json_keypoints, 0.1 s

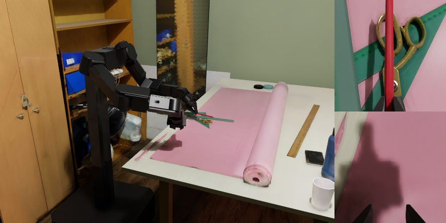R 501 -150 118, -11 60 -79, 98 18 0, 29. L 487 293 53, 63 -15 -76, -22 -98 1, 7. Camera 996 -1663 796, -33 88 -34, 94 35 0
{"right": {"points": [514.1, -221.4, 213.1, 476.6, -154.1, 117.8, 524.9, -145.0, 117.9]}, "left": {"points": [410.4, 310.7, 144.1, 483.6, 279.7, 53.1, 489.5, 306.3, 52.9]}}

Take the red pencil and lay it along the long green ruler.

{"right": {"points": [512.0, -224.3, 209.2, 474.1, -156.1, 114.7, 523.4, -147.1, 114.7]}, "left": {"points": [409.5, 324.5, 140.6, 485.0, 303.3, 49.2, 487.8, 323.1, 49.1]}}
